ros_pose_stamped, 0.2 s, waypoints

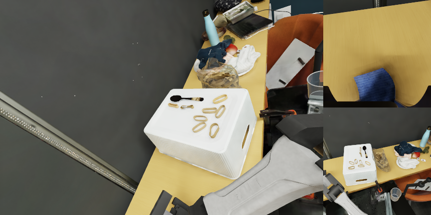R 462 386 15, 71 4 -70, 2 -100 -4, 50. Camera 218 352 582, 69 -43 -58, -72 -51 -48
pose: {position: {x: 0.4621, y: 0.3862, z: 0.0147}, orientation: {x: -0.923, y: 0.000, z: -0.385, w: 0.024}}
gripper: {position: 0.0497}

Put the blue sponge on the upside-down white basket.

pose: {position: {x: 0.4600, y: 0.3836, z: 0.0267}, orientation: {x: -0.923, y: 0.000, z: -0.385, w: 0.024}}
gripper: {position: 0.0078}
